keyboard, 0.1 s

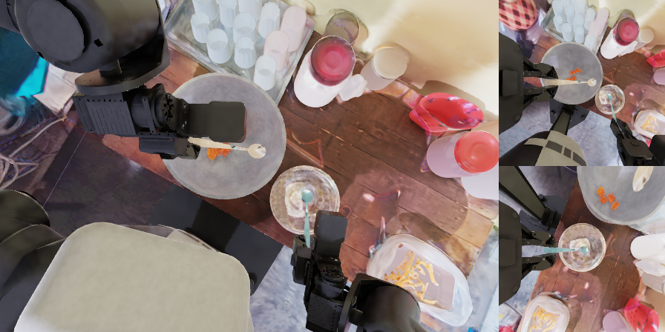R 135 728 -122, 7 97 23, 99 -4 -14, 13. L -103 577 86, 16 99 -1, -7 0 -100, 14. Camera 874, 0 100 7, 100 0 0

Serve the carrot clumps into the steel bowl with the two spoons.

R> d1 r13 w5 q3 l1 x13 L> x14
